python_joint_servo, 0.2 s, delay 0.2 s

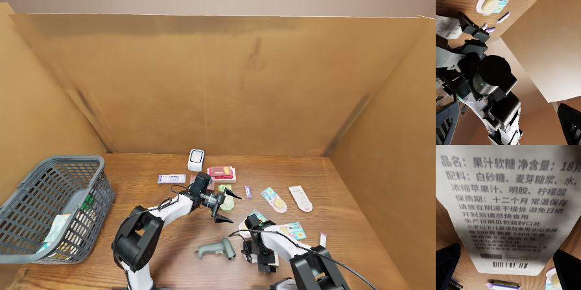R joints 21 82 32 -51 16 -63, 155 -244 20, -4 -32 -95, 99 -11 -1, 99. L joints -28 106 65 0 74 -103, 283 -88 200, -28 -94 -19, 75 -33 58, 99. Camera -45 -14 913, 71 0 -71, 1 -100 1
right.servo_j([0.359, 1.432, 0.556, -0.885, 0.279, -1.104])
right.gripper.move(0.099)
left.servo_j([-0.493, 1.855, 1.126, 0.007, 1.286, -1.790])
left.gripper.move(0.099)

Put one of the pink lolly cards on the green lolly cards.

right.servo_j([0.352, 1.432, 0.556, -0.880, 0.279, -1.105])
right.gripper.move(0.086)
